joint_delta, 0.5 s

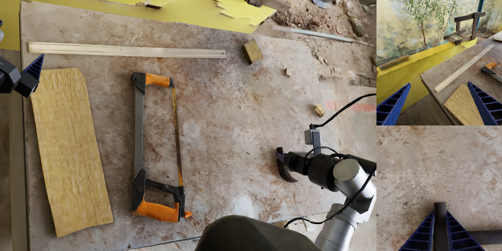R joints -38 -51 -11 -58 -56 76 -125, 511 -484 14, 52 15 -84, 28 -96 0, 22. L joints 10 42 28 -136 59 48 93, 438 313 204, 92 -27 -27, -28 -96 -1, 103. Camera 66 238 861, 42 -38 -83, 15 -87 47

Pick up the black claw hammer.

R505501499487503501506478
